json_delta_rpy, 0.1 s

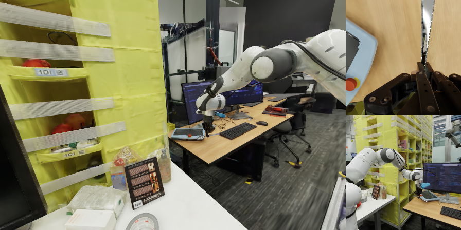R 694 -149 70, 3 2 -100, -97 25 -2, 8. Camera 112 555 490, 79 -55 -27, -58 -81 -6

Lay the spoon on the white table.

{"arm": {"position": {"x": 0.0, "y": 0.0, "z": -0.5}, "rotation": {"roll": -0.1, "pitch": -0.1, "yaw": 0.0}, "grip": 0.00}}
